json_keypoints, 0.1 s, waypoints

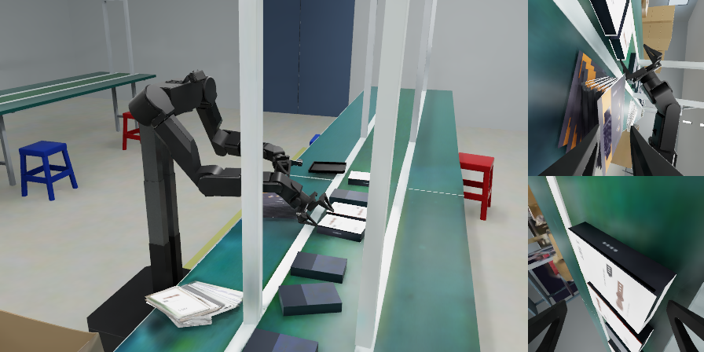R 643 -42 62, 74 22 -63, -66 9 -74, 99. L 414 221 113, 56 -77 -31, 17 -26 95, 29. Camera 993 -1665 832, -32 88 -34, 94 34 0
{"right": {"points": [554.0, -68.4, 138.5, 682.3, -47.4, 106.6, 603.7, -36.4, 18.4]}, "left": {"points": [346.7, 313.4, 150.1, 418.2, 214.9, 136.3, 409.8, 227.7, 89.5]}}

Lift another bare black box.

{"right": {"points": [539.7, -82.2, 159.2, 668.1, -61.0, 126.6, 588.1, -52.8, 37.5]}, "left": {"points": [344.7, 310.6, 149.9, 416.0, 211.8, 136.6, 407.2, 224.5, 89.0]}}
